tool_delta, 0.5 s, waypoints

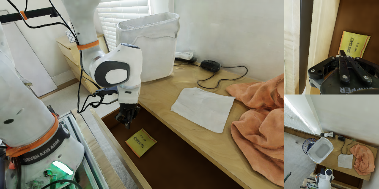R -137 476 398, -22 96 -17, 65 28 71, 0. Camera 423, -9 61 79, 99 15 0

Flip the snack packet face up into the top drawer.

R484569631473495500501
